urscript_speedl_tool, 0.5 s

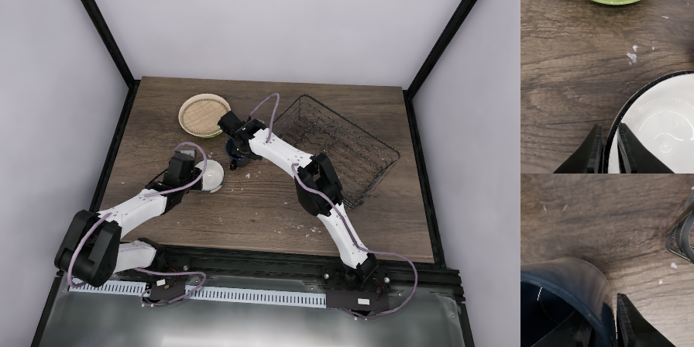R -38 923 564, 5 91 41, 97 6 -24, 13. L -232 930 482, 7 73 68, 100 -5 -6, 10. Camera 990, 0 89 46, 100 1 0

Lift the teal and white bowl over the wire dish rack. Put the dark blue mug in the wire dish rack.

speedl(in_tool([0.100, 0.025, -0.200, 0.12, 0.14, 0.14]), a=5) # right
rq_move(255) # right
speedl(in_tool([0.000, 0.000, 0.000, 0.00, 0.00, 0.00]), a=5) # left
rq_move(255) # left
